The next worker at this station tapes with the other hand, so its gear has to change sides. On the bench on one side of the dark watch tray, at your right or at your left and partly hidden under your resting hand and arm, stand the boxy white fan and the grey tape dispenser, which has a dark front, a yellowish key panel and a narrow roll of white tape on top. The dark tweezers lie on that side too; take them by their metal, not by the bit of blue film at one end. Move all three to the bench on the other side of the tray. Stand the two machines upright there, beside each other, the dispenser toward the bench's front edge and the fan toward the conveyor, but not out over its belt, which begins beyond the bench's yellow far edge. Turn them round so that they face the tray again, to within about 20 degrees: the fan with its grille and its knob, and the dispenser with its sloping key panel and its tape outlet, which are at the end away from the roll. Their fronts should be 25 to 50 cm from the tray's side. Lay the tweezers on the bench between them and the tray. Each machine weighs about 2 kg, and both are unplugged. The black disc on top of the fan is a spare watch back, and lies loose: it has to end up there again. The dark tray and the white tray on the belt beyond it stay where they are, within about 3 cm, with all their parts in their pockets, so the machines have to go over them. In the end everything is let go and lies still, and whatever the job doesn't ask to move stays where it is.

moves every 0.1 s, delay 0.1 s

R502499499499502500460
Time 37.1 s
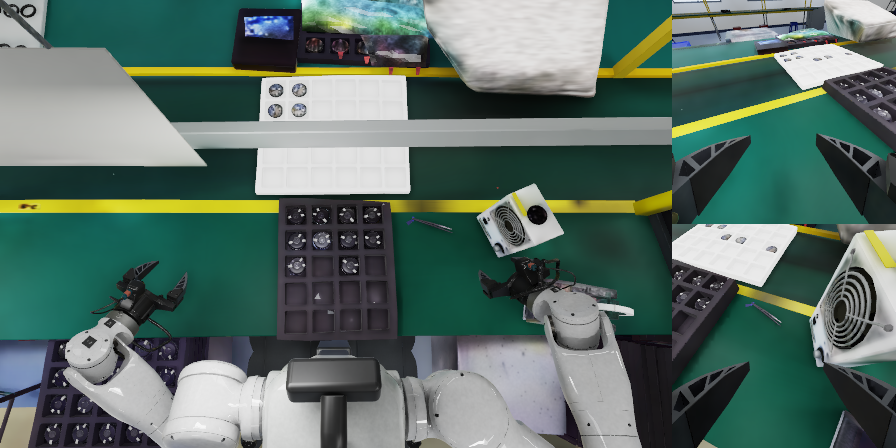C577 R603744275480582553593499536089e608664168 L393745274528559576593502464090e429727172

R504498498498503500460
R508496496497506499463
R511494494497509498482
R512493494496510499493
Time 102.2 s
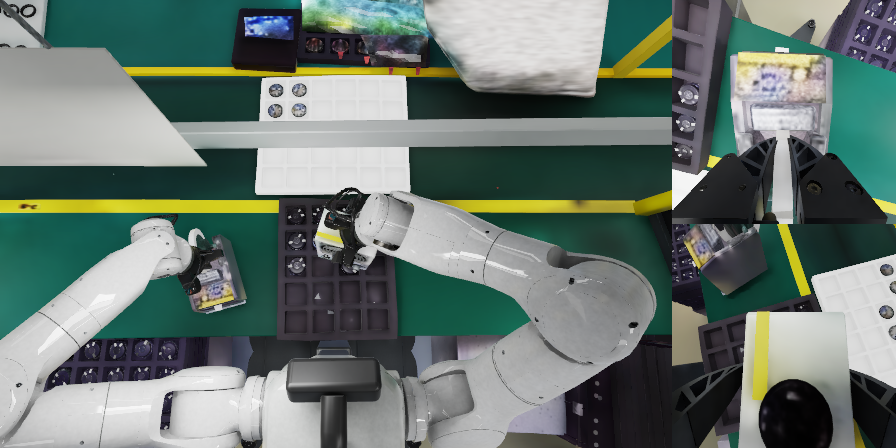C577 R501722290466593509526500597088e574614249 L414742274500600499405500469014e382635214

R486499499500498501490 L488499498500495500490
R486499499500497501490 L488499498500495500490
R486498500500497500490e488498504 L488499497500496500490
R486498501500497501490e488498503 L489499497500496500490
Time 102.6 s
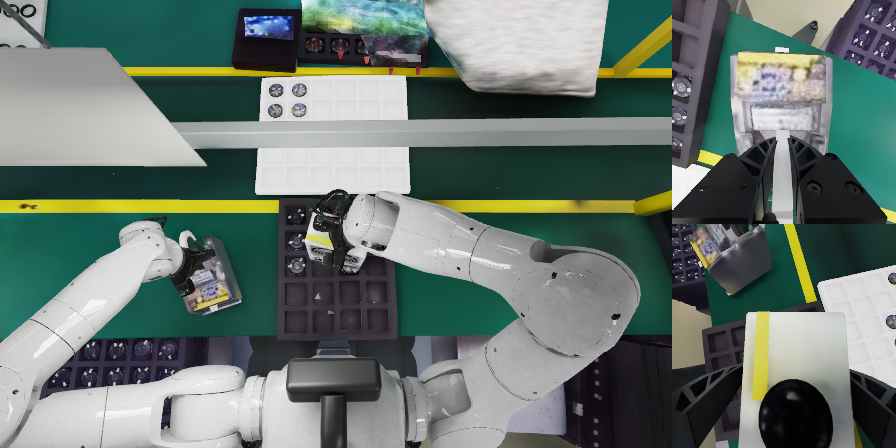C577 R495722289465594507522501597088e570614251 L410742273500600499407500463014e383634211

R486498501501498501490 L488499498500495500490
R487499501501498501490 L488499498500495500490
R486499500500497501490 L488499497500495500490
R486498500 L488499497500495500490
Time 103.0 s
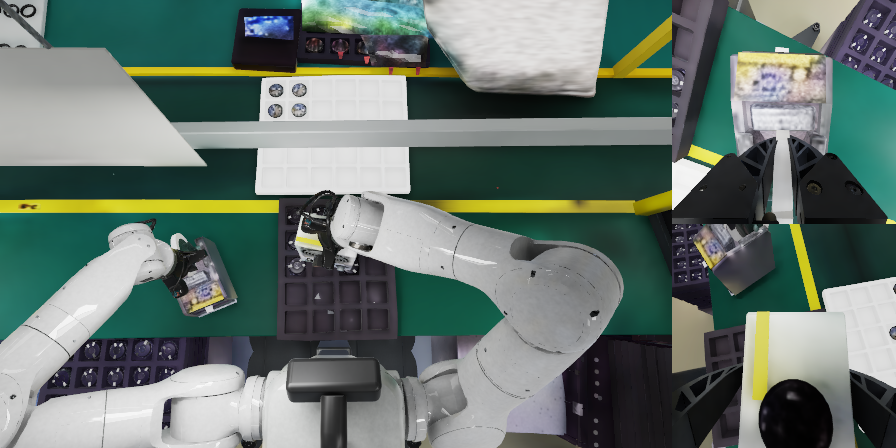C577 R489722288465593506518500598088e565613252 L405742272500600499409500458014e384632209

R485498500500498501490 L488500497500494500490
R486498501500497500490 L488500497500494500490
R487499501 L488499496500495500490
R488498501500498501490 L489499497500495501490
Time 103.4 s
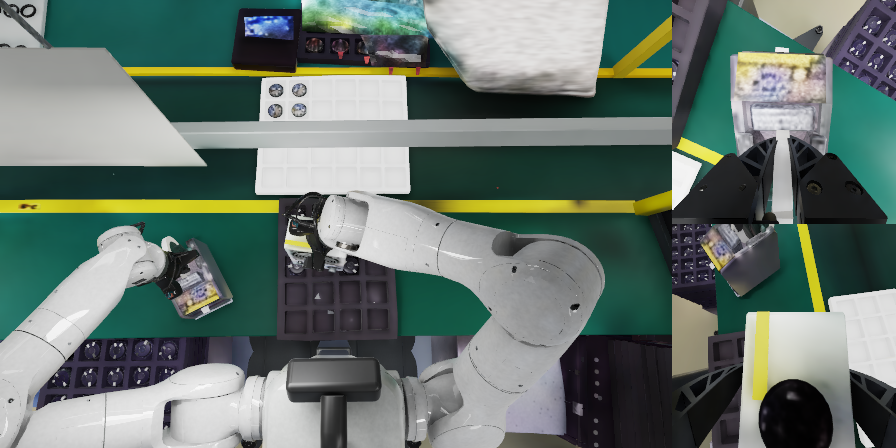C577 R483722287465593504514501599088e560614254 L401742270501600499413500451014e384630207

R487498501500498501490 L488499497500494501490
R486498501500497501490 L488499496500494500490
R486498501 L487499495500494500490
R487498501500498500490 L488499496501494500490
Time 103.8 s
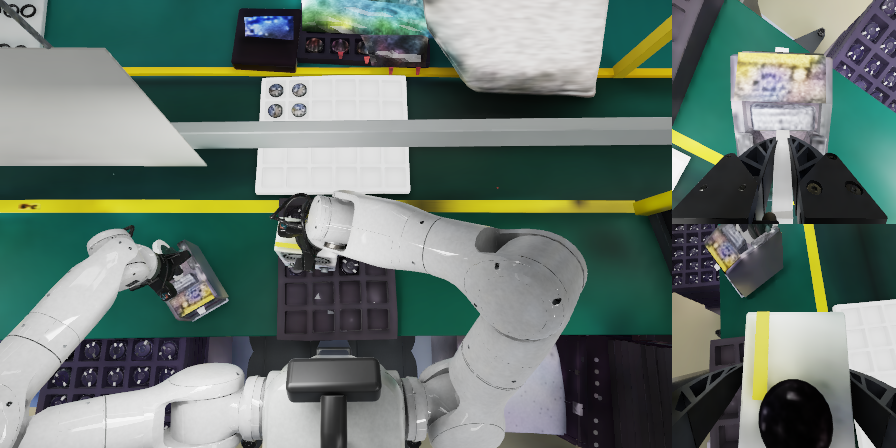C577 R477722286464593503509501600088e556614256 L397742269500600499417500445014e385629206

R487498501500498500490 L488499497500493500490
R486498501500497501490 L487499497500493500490
R489498502 L488499497500495501490
R489498502500498501490e490499500 L488499495500494501490
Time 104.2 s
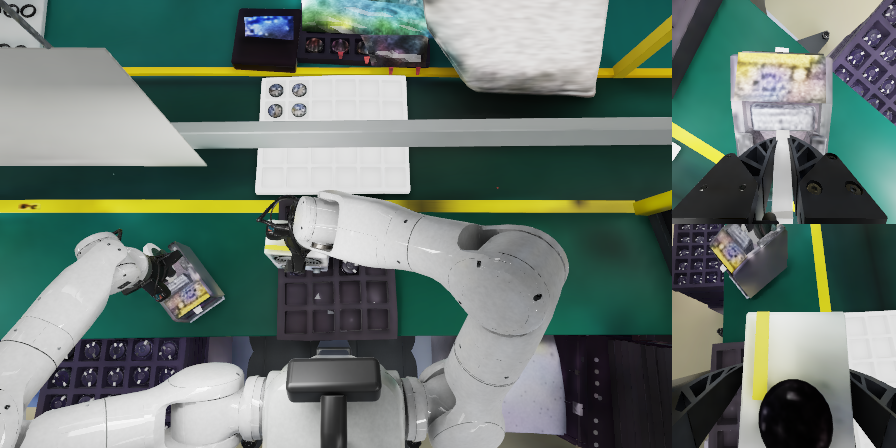C577 R472722285464593501505501600088e551615257 L393742268501600500422500438014e386628205

R487497502e489499500 L489499496500493500490
R486497502501498501490 L487499496500493500490
R487496504501498501490 L487499496500493501490
R487497503500498500490 L487499496500492501490
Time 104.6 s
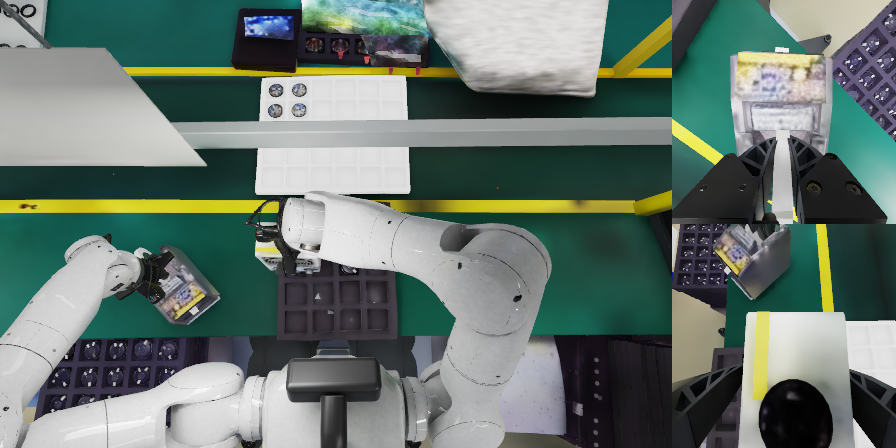C577 R466722285464593500501500600088e546616257 L389742266500600500427500432014e387626204

R487497502500498500490 L488499495500493500490
R487498502500498501490 L487499495500493500490
R488498503500498501490 L487499496500492500490
R487497502500498501490 L487499496500492501490
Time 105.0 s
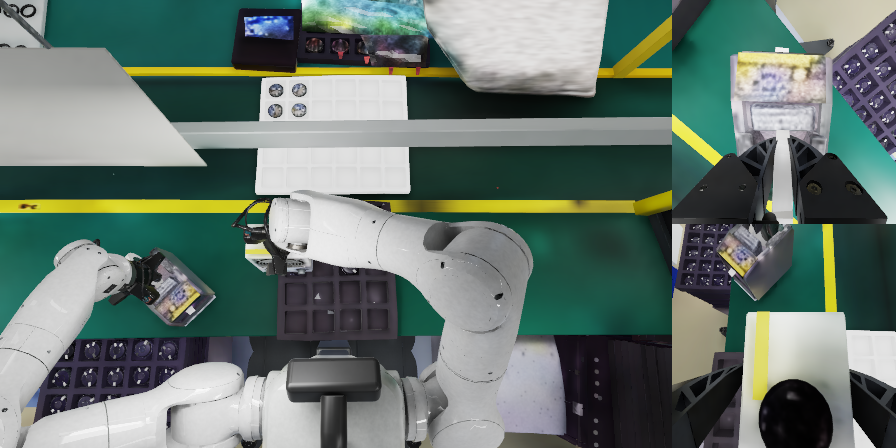C577 R460722284465593498497501600088e541617258 L385742264501600499434500425014e388625203

R486497502501498501490 L487499495500492501490
R486497503501498501490 L487499495500492500490
R491497503 L490499496500494500490
R491497504500499500490 L489499497501494501490
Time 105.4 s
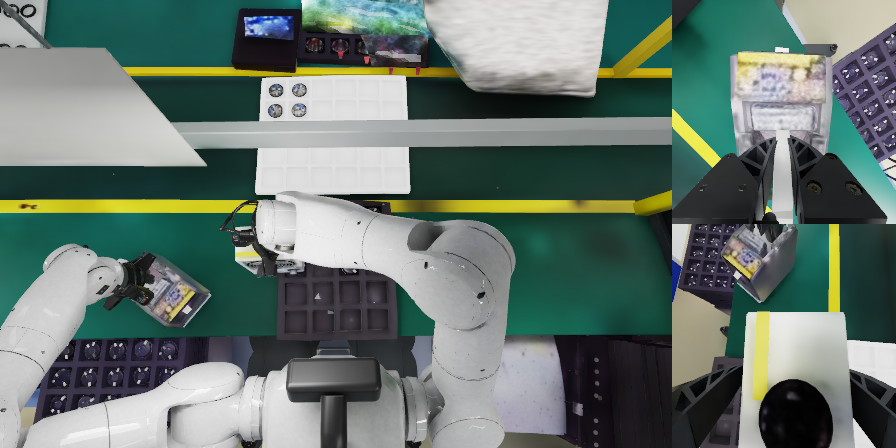C577 R455722283464593497492500600088e537618259 L381742262501600499442500418014e388625202

R489497504500498500490 L488499496501493501490
R486497503 L487498495500492500490
R486496503500499501490 L486498495500492500490
R487497503500498501490 L486498495500492501490
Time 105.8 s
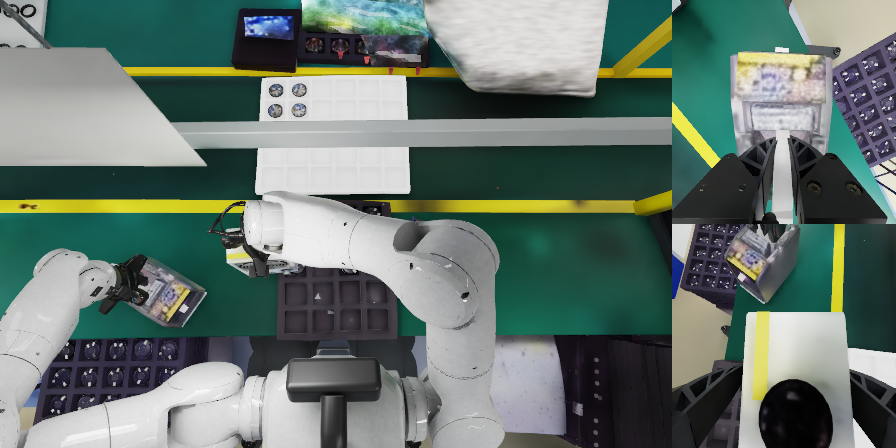C577 R449723282465594496489500599088e533620259 L377742261501600500450500413014e389624202

R490497504 L488499495500493501490
R490496505500499501490 L489498496500494501490
R488496504500498501490 L488499495500493500490
R487496504 L486499495500492501490
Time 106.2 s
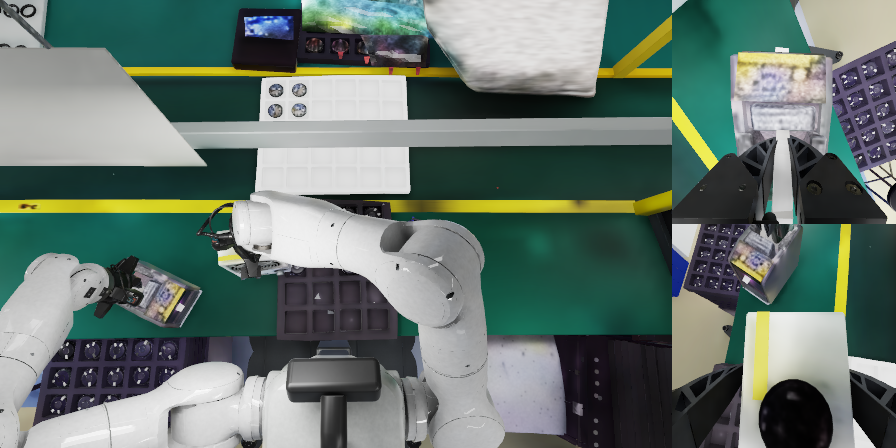C577 R444723281465593494485500599088e529622259 L374742260501600500458500409014e389624201

R487496504500499501490 L485498494500492501490
R487497504500498500490e497512508 L486498494500492501490
R490497504e501512510 L489499495500494501490
R489497504500499501490 L488498496500494501490
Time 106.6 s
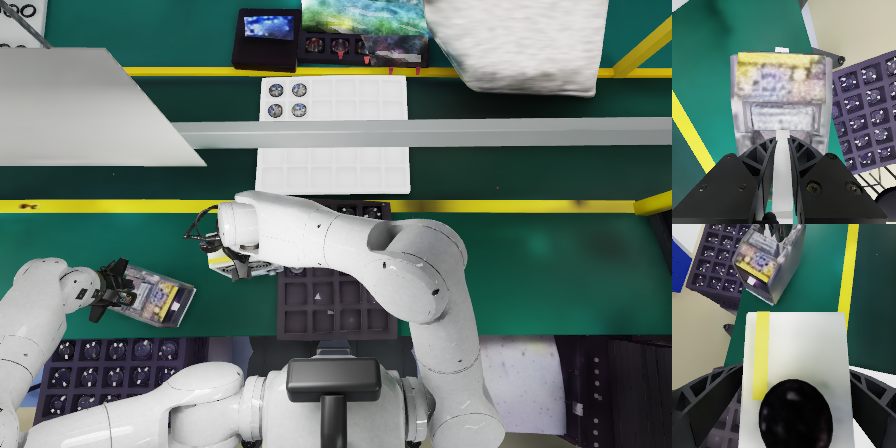C577 R439723280466594493481500598088e525625260 L370742258500600500467500406014e390623201

R488498504500499502490 L487498495500492500490
R487500505500499501490 L485498494499491501490
R487500504500498501490 L485498493499492501490
R492499505e500512508 L490499495500495501490
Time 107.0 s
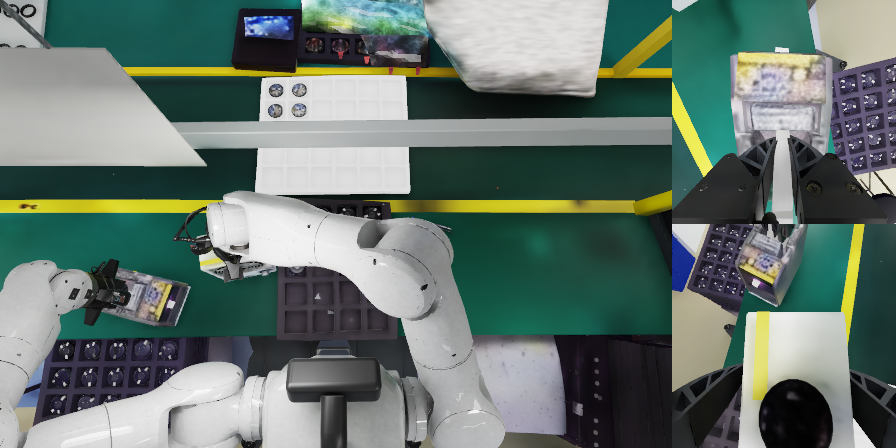C577 R434724279466594491477500597088e522628262 L366741257501600500477500403014e389623201

R493501506e503514511 L490500495500495501490
R492503505499500501490 L488499495500493500490
R490504505 L486498495500492500490
R493508504 L485500493499492501490
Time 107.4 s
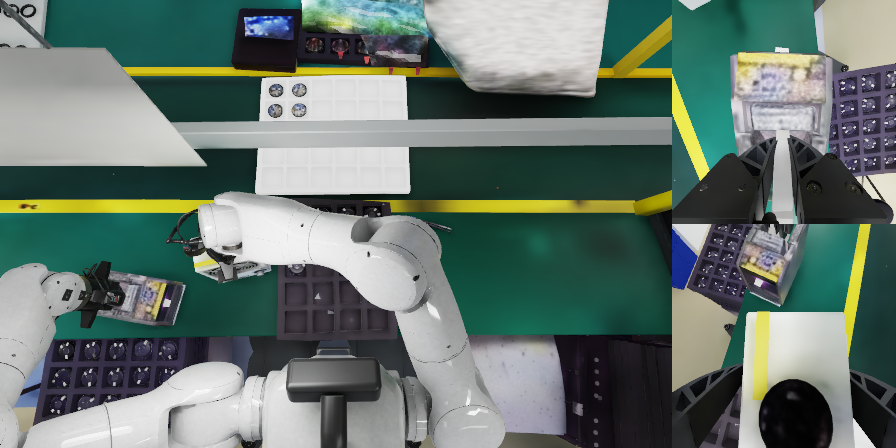C577 R430726279466593490474500597088e520633264 L363741255501600501484501401014e389624201

R497511506500500501490e501515509 L487502493499492501490
R499511507e503517511 L488502493499493501490
R499504507 L491501495499496500490
R500503506 L493503495500497500490
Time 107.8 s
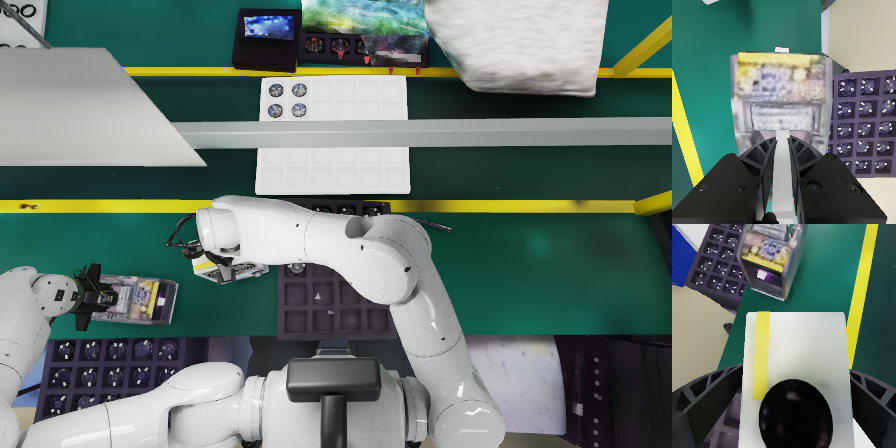C577 R428731278466593490472500596088e518638266 L359742254500600500493500400014e389624202

R501505507 L493505496500496500490
R502508505e505512508 L493506495499496501490
R502507505e506513509 L493504497499497501490
R502504506 L494503496500497501490
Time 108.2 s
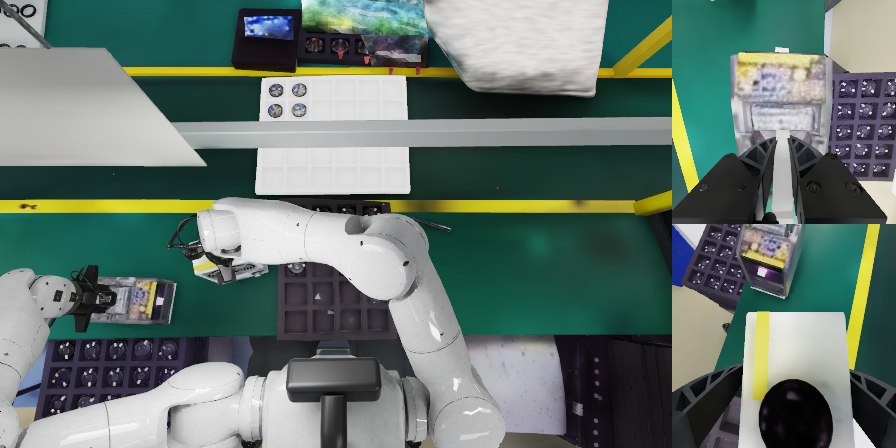C577 R427734278466593490472500596088e518641267 L357744253500600500497500400014e388625202

R502503506 L495504496
R503503507 L496504497
R503504507 L498504498
R503504506 L497504498
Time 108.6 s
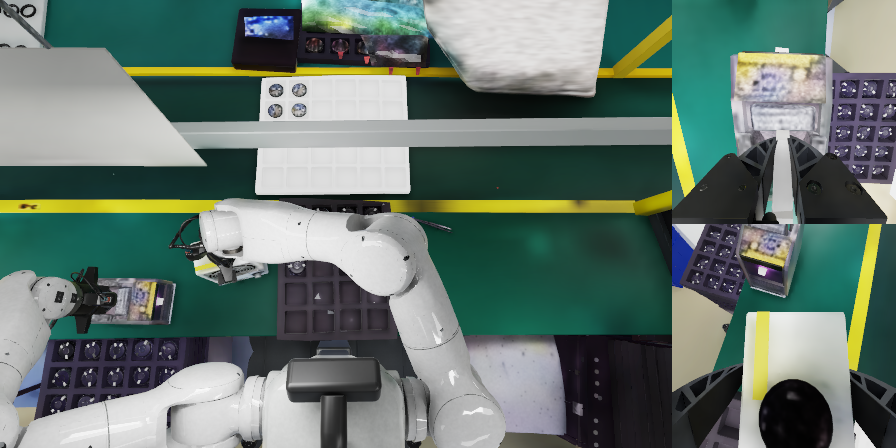C577 R427736278465593490473501596088e519644269 L357746253500600501499501400014e387626202

R503504506 L496503497
R502503506 L496503497
R502503505 L496503498
R502502506 L496502498
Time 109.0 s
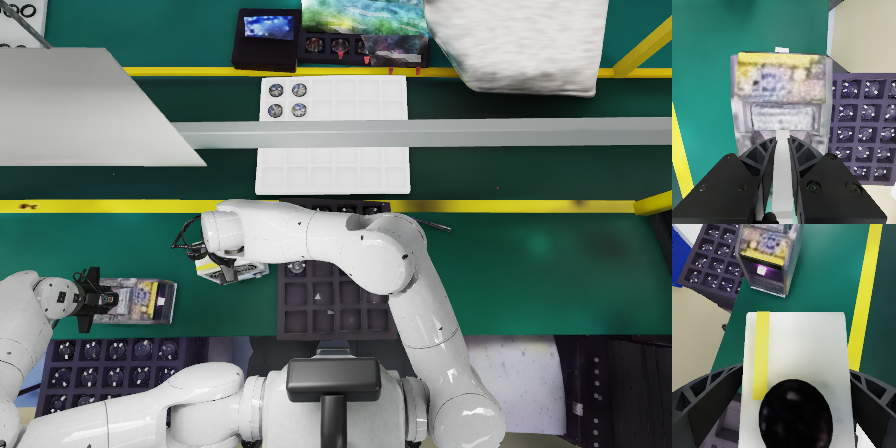C577 R427738279465593490473501596088e518645269 L356747253500600501499501400014e387627202

R502502506 L496502497
R503502506e504506504 L496502497
R503502505e504506504 L496502497
R503502505 L497502497
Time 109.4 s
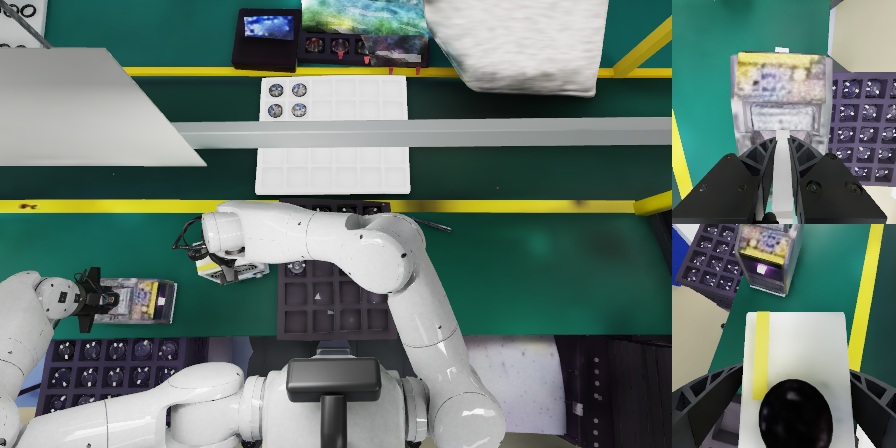C577 R427739279465593490473500596088e518646269 L356748253500600501499501400014e386628203

R502501505 L496502498
R502502505 L496502497
R503502505 L496502497
R503503505 L496502497
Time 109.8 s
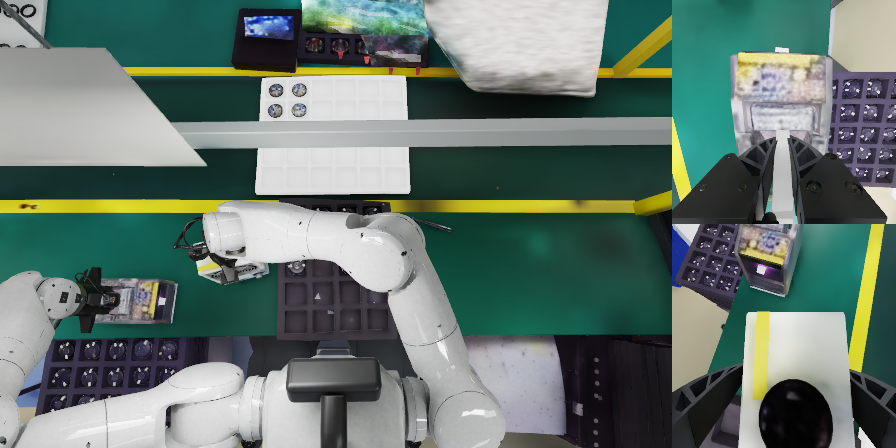C577 R427740279465593490473500596088e519647270 L356749253500600501499501400014e386628203

R503502505 L496502497499499500490
R503502504 L497502497
R503502504 L498501497
R503502504 L498501498
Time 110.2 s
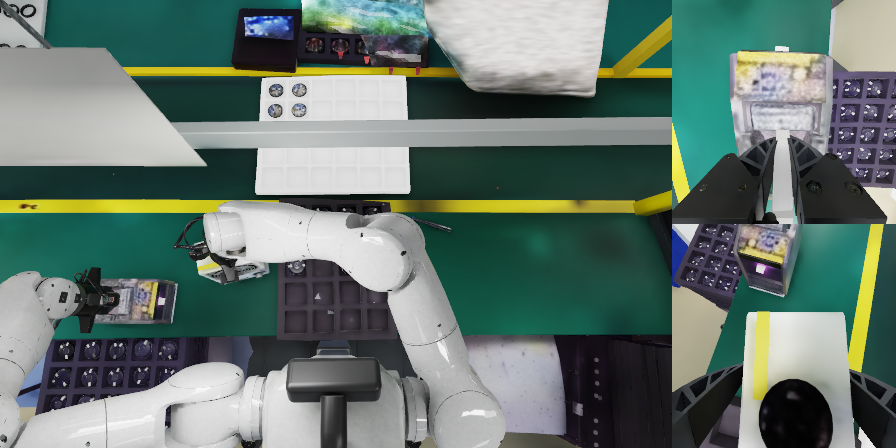C577 R427741279465593490473500596088e519647270 L356750253501600500500500400014e386629203

R503501504 L498501498
R504501504 L499501498
R504501504 L499500498
R503501503 L499500498
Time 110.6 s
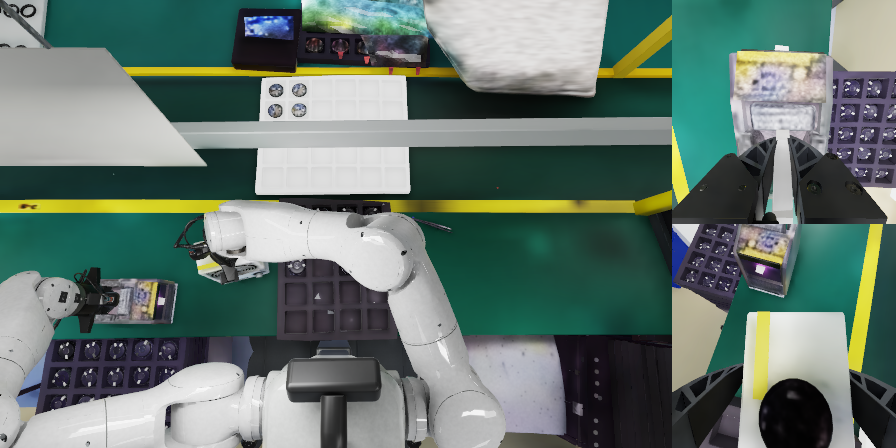C577 R427741279464593490473501596088e519648270 L355750253500600500500500400015e386629203

R503502502
R503502502
R503502502
R502501502
R502501502
R502501502
R502501502
R502501502
R502501502
R502501502
R502501502
R502501502
R502501502501500499514 L500500500500500500527
R502501502 L500500500500500500527
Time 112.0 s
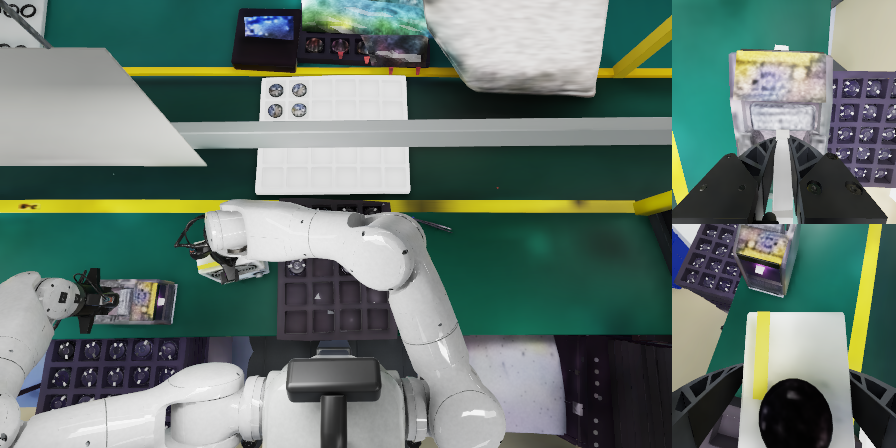C577 R427741279464593490474501596088e519648270 L355750252500600500500500400017e386629203

R502501502 L502501502501500500521
L504503501
L504503501
L503502500
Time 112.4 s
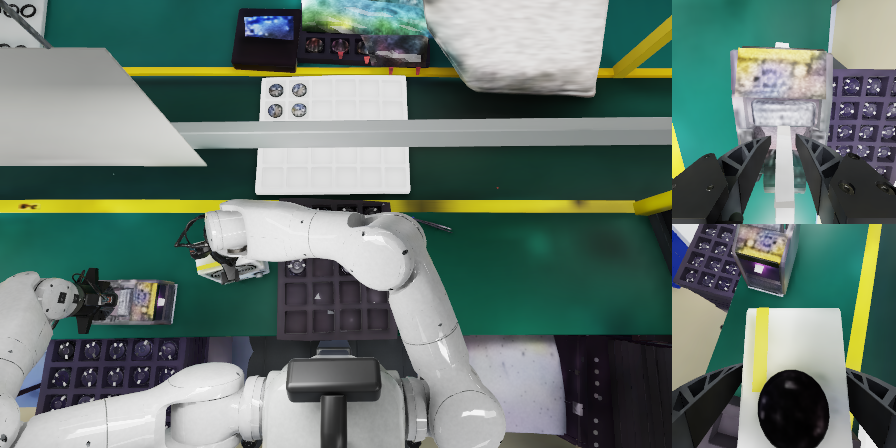C577 R427741280464593490474500596090e519648270 L354749252499600500500500400040e386628203

L502501500
R503496501
R505490501
R505486501
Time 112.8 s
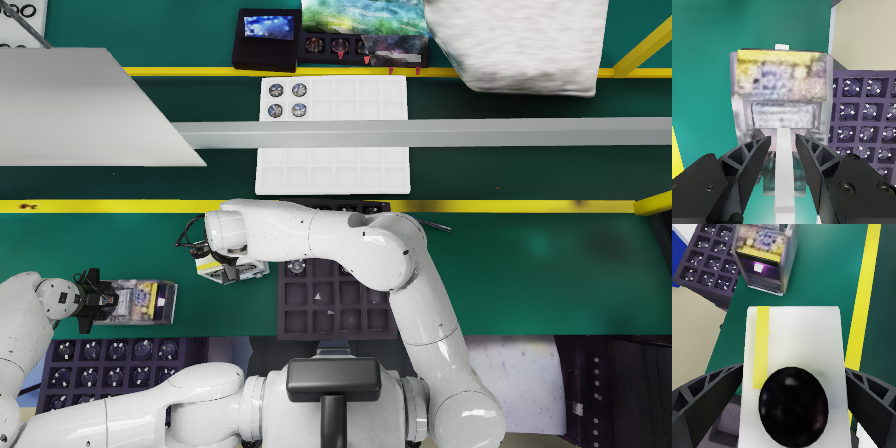C577 R428740280465593491474500597090e520647270 L355750252500600500500500400040e386628203

R504485499
R502490498
R502490498
R503487498
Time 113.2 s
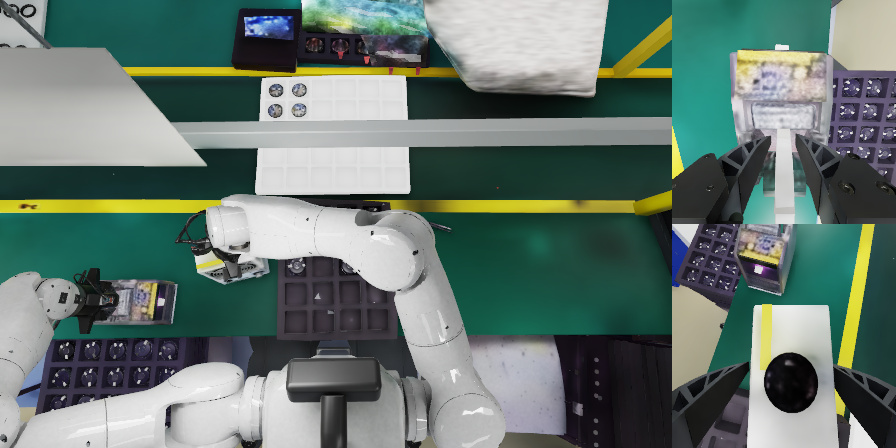C577 R430735281465593491474499597090e522643270 L355750252500600500500500400040e386628203

R504485498
R504485498
R504485498
R504485498
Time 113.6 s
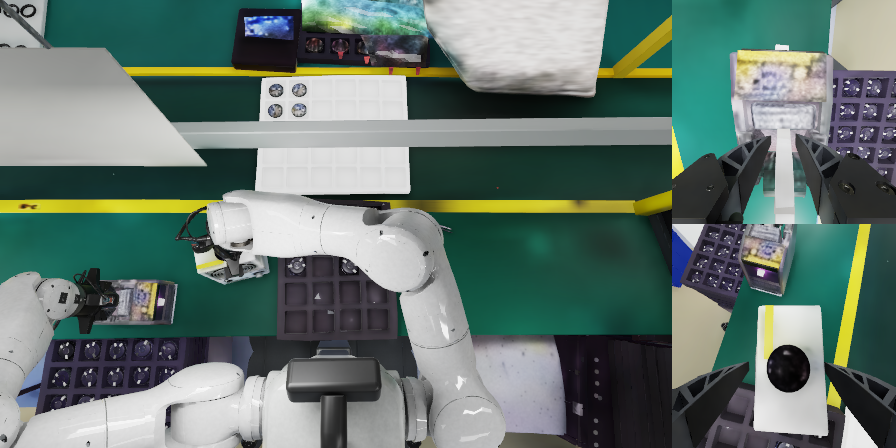C577 R432729282465593491474499597090e525639270 L355750252500600500500500400040e386628203

R504485498
R504487495
R506490493
R508491494
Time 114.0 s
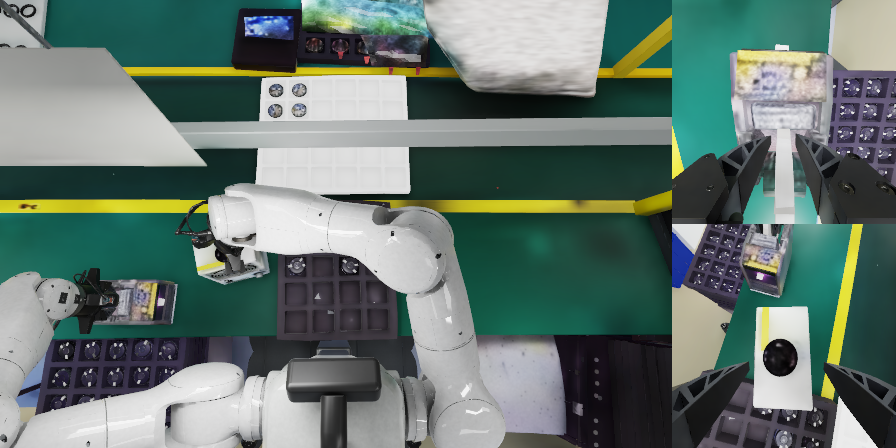C577 R434724284465593492475498597090e527636269 L355750252500600500500500400040e386628203

R507494493498500500500
R509496494498500500460
R511497493498500500460
R513496494499500500460
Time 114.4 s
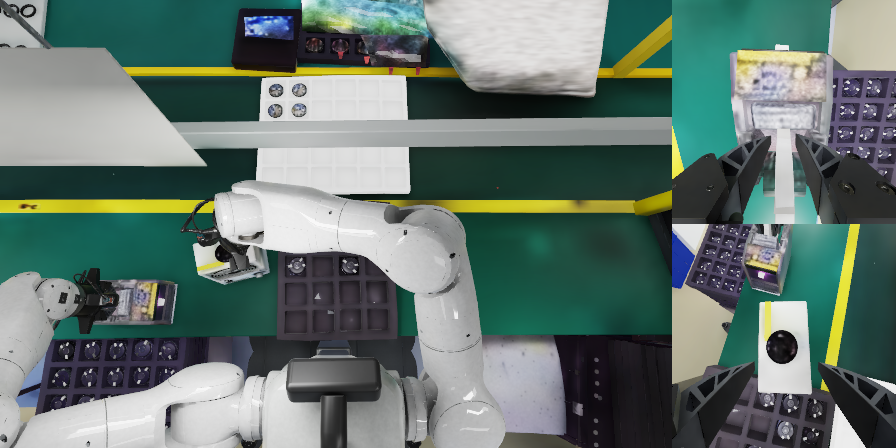C577 R438721284465593493476499597067e531634269 L355750252500600500500500400040e386628203

R513497494499501499476
R508498493498500499489
R508499493e504492496
R511501494498500500500e506490495
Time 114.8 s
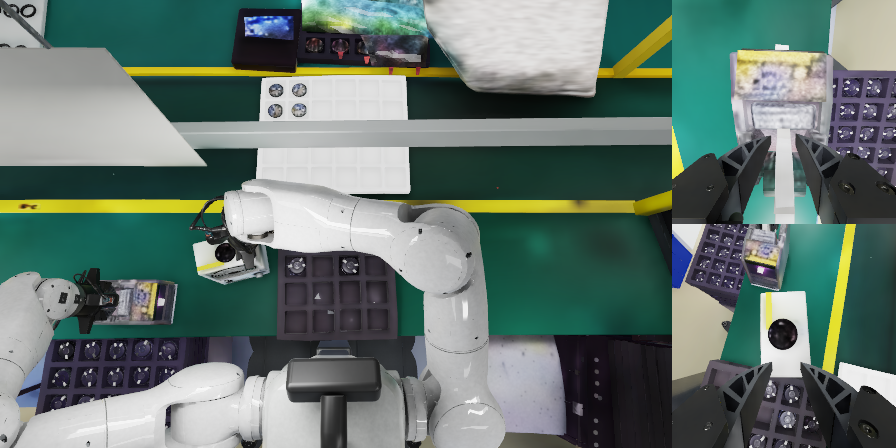C577 R443720285466594493478499597035e536632269 L355750252500600500500500400040e386628203

R514501495
R514501495499501500500
R513501495
R514501494498501500500
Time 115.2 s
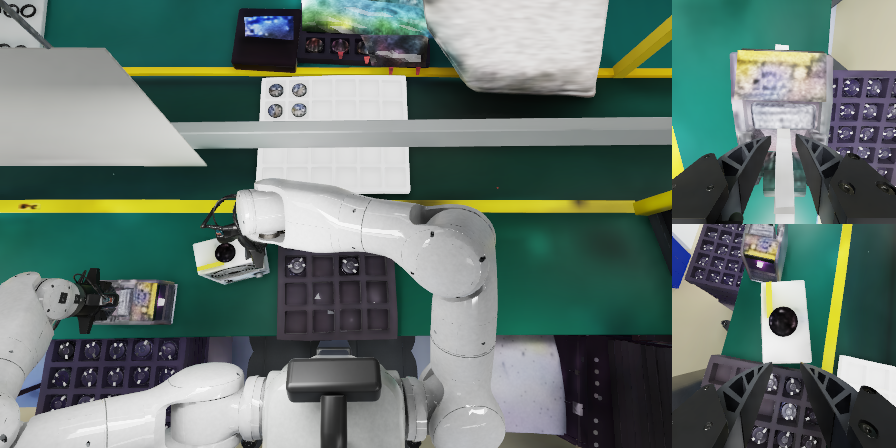C577 R449720286466594494480499598035e539629268 L355750252500600500500500400040e386628203

R511501494
R511502494499500499500e506493495
R512504494499500499500e505492495
R513504494499501499500
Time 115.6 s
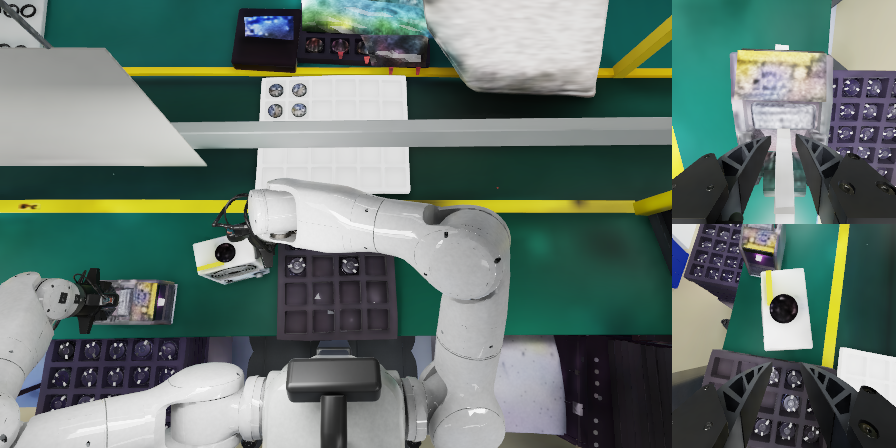C577 R454720286466594495482499598035e543627267 L355750252500600500500500400040e386628203

R514505494
R514505493498501500500
R513505494
R513504494498501500500
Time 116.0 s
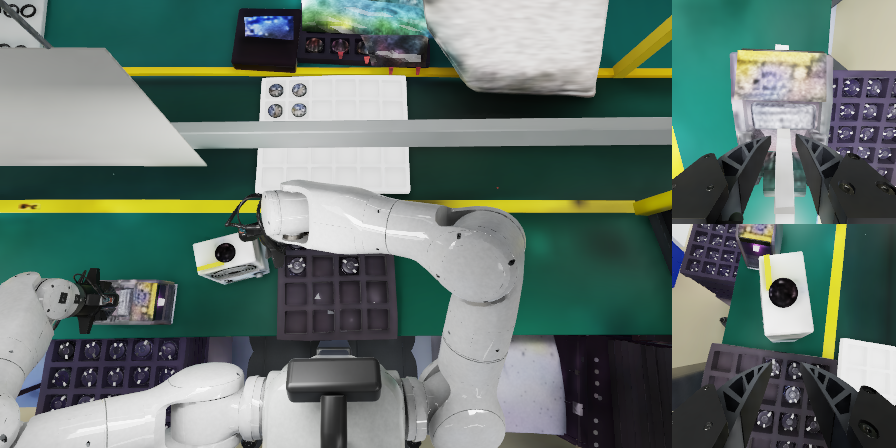C577 R460721286467594496485499599035e547625266 L355750252500600500500500400040e386628203

R512504494
R512505494499500499500 L500496500
R512506494499500499500 L500491500
R512506494499501499500 L500488500
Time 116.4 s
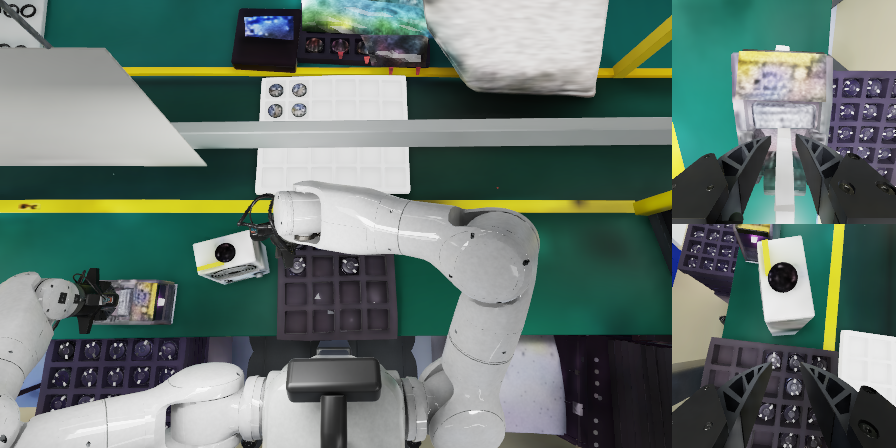C577 R466722287468595497486499599035e552625266 L355749252500600500500500400040e386628203

R511505494 L500489500
R511506493498501500500 L500489501
R512507494e505496496 L500488501
R512507493498500499500e504495496 L500487501
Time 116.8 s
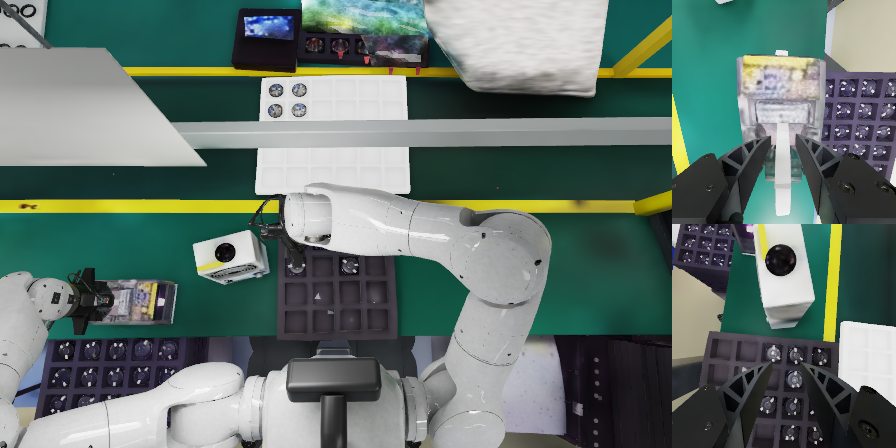C577 R471724287469595498489498599035e555624265 L355744252500600500500500400040e388625202

R513507494499501498500 L500488501
R513507494 L501488501
R513507493498501499500 L501488501
R512506494 L500487501
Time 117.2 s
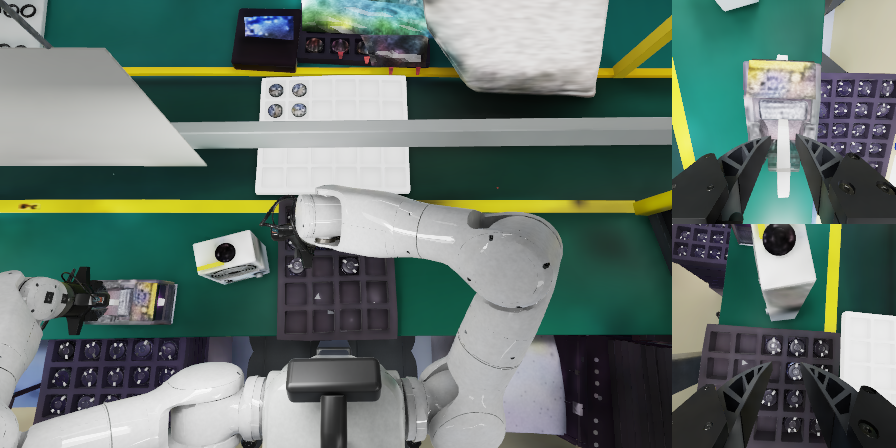C577 R477727288470595499491498600035e558623264 L355740252500600500500500400040e390623201

R511506494499501500500 L500488501
R511506494 L502489501
R512507492498500499500 L504489502
R512507494 L505489503500500499500
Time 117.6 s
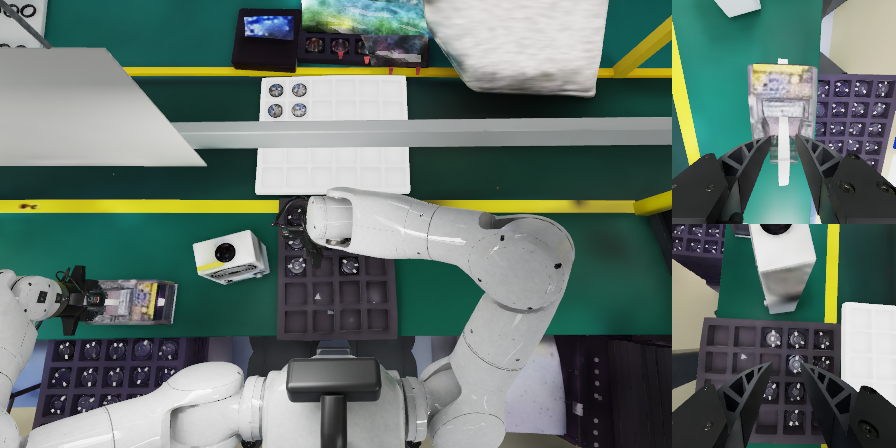C577 R482729288471596500493498600035e561624263 L356735252500600500501500400040e392621200

R511507494498501499500 L507491503
R511507494 L508493503501499499500
R512507493499501500500 L509493504
R512507494499501500500e504497496 L509493504500500499500
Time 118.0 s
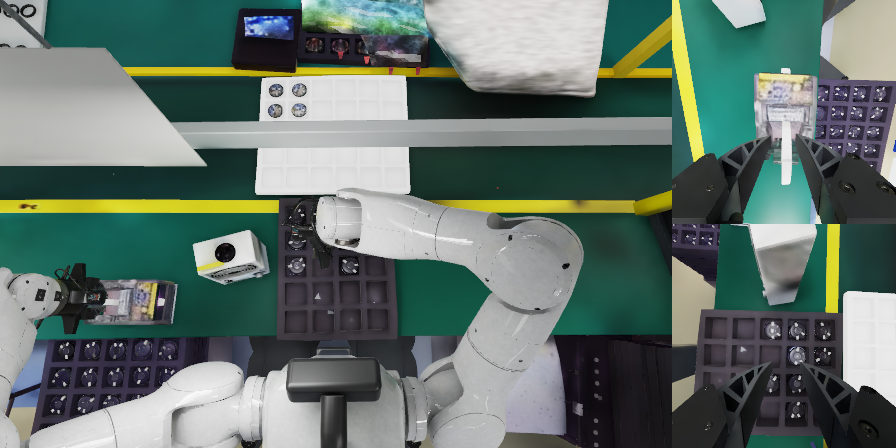C577 R487731288473596500495498600035e564624263 L359732253501600501502501400040e393619199

R507505493e500497497 L506495503
R507505494498500499500 L507497503501500499540
R509506493498500499500 L509497503501499499540
R512507494498501499500 L511497504501499498537
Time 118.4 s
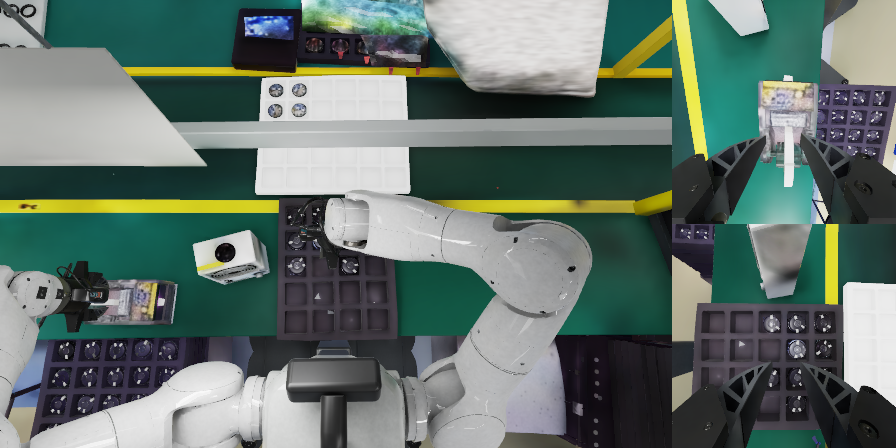C577 R492733288474596501497498600035e565623262 L361731254503600502502502400062e394618199

R512507494 L511497504501500498518
R511506495499501500500 L511497504501500499507
R511506494 L511496504
R511507494498501500500 L511496505501500499500
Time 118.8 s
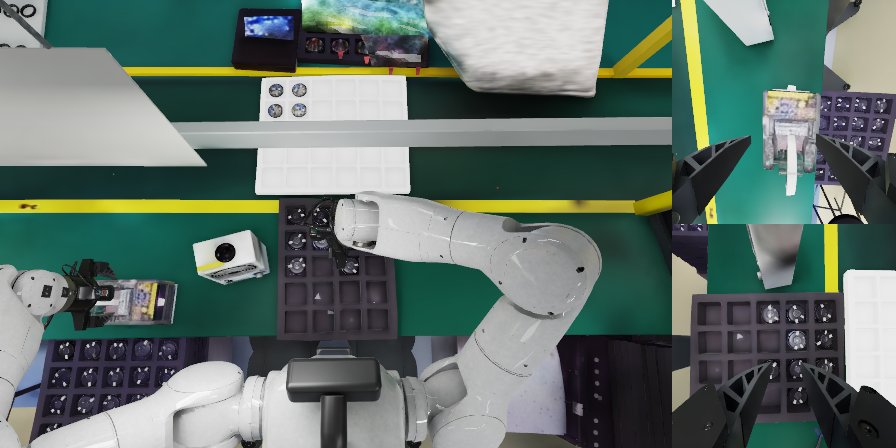C577 R497735289475597502499498600035e568623261 L366730256505600503504503400089e395617198

R511507494 L510496504501500498500
R511506495499501499500 L510497503
R511506494 L510498504500499499500
R511507495498501500500 L511498504501499498500
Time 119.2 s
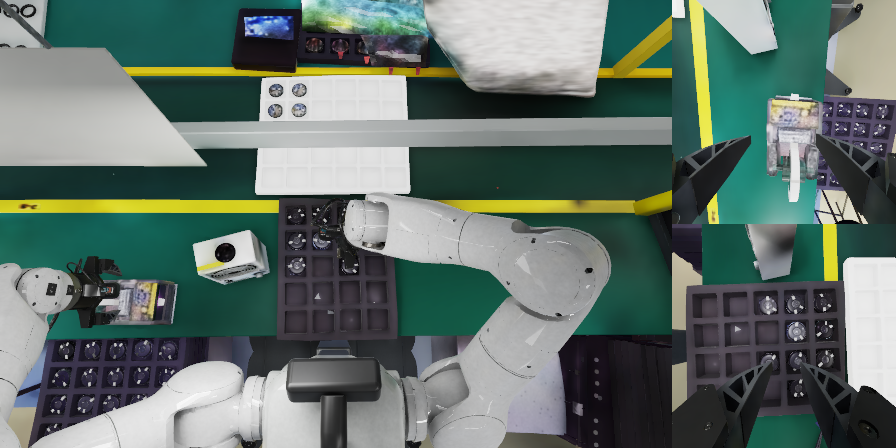C577 R503737289476597502502498600035e571624260 L370729257507600505505504400089e396617197

R511507495 L511498504
R511507494498501500500e503499498 L511498504501500499500
R511507493e502498498 L512497505501500499500
R511507495499501499500 L511497505501499498500
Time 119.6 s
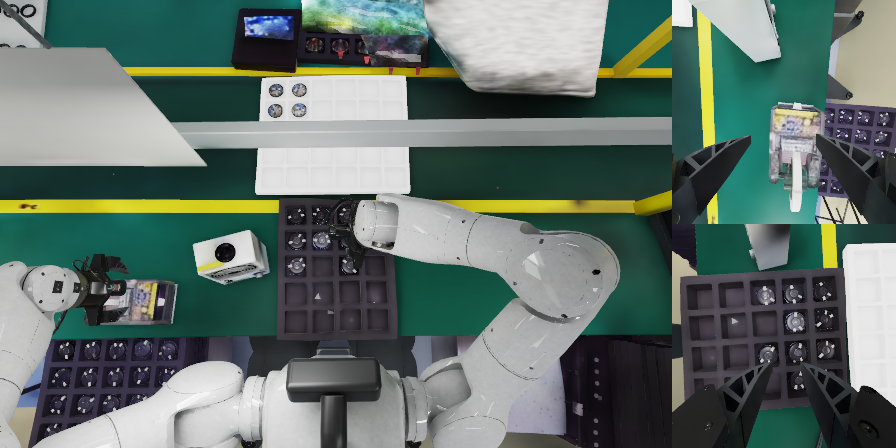C577 R508739290477597502504498600035e574624259 L374728259509599506506505400089e397616197

R511506495 L510497504
R511506495498501500500 L510498503501500499500
R511506495 L511498504e499502495
R510507495498501500500 L511498505501499499500
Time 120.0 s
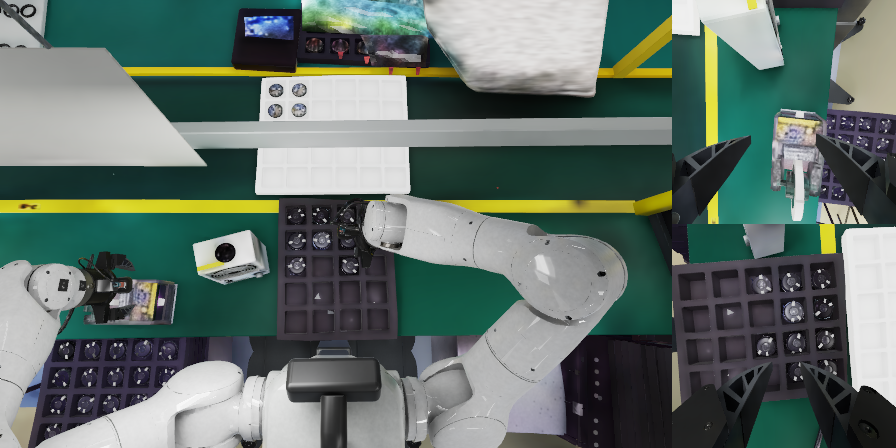C577 R515742290478598503506498600035e576624258 L378727260510599507508507401089e397616196

R510507495 L513498505501499498500
R511506496499501500500 L513498504501500498500
R511506495 L512498504501500498500
R510506496499501500500 L511498504
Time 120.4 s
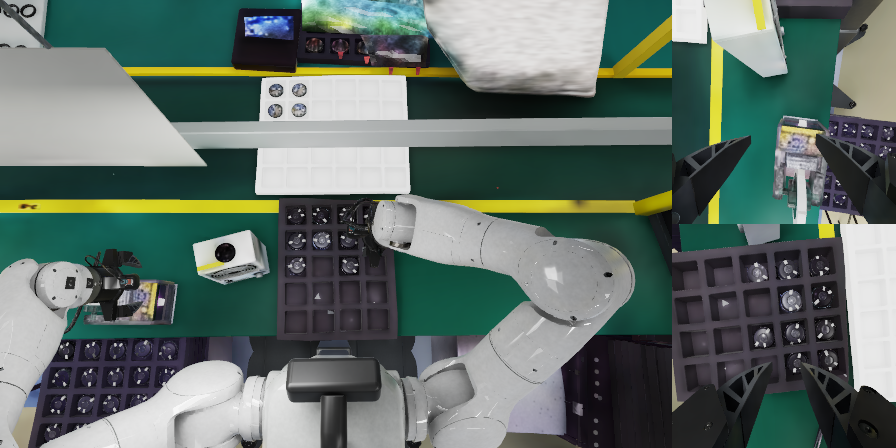C577 R520744291479598504508498600035e579625258 L383727262513599509509508401089e397616195

R509506495 L510498504501500499500
R510506496498501500500 L511498504501500499500
R510506496 L511498505501499498500
R510506498499501500500 L511498505
